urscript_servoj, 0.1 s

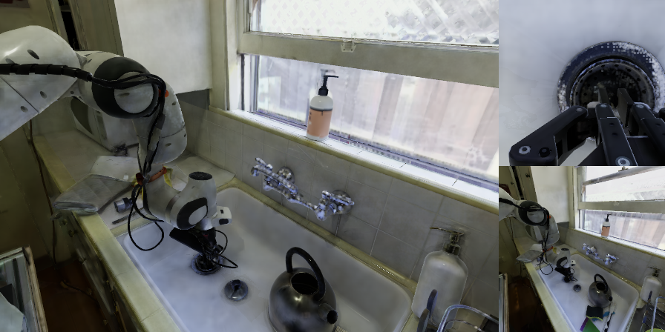R joints 7 61 1 -110 -8 173 -1, 528 91 -168, 1 0 -100, -29 96 0, 15. Camera 174 -527 575, 59 67 -46, 76 -65 2
servoj([0.1305, 1.0693, 0.0163, -1.9279, -0.1453, 3.0199, -0.0243])
rq_move(213)

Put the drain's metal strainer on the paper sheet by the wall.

servoj([0.1230, 0.8837, 0.0305, -2.0757, -0.1466, 2.9990, -0.0282])
rq_move(254)
